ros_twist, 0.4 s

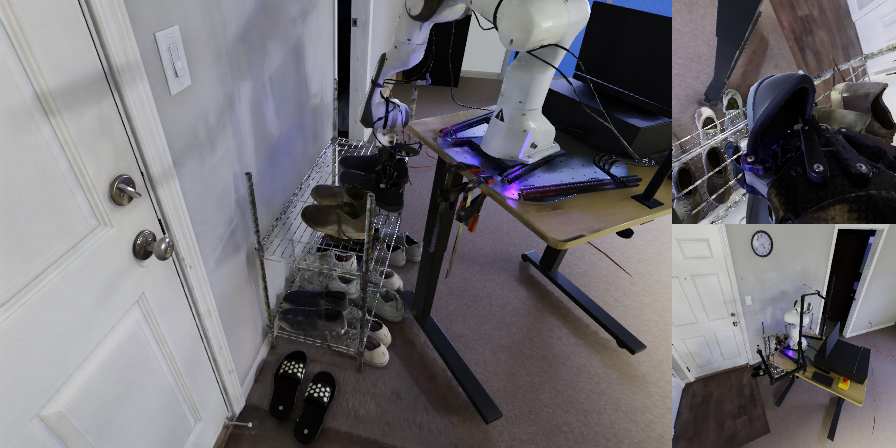R 194 -338 -263, 29 52 -80, 79 34 51, 6. Camera 827 752 570, -29 -73 -62, -93 37 0

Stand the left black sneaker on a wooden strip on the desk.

twist: {linear: {x: 0.010, y: -0.027, z: 0.080}, angular: {x: 0.01, y: 0.00, z: 0.00}}
gripper: {position: 0.000}
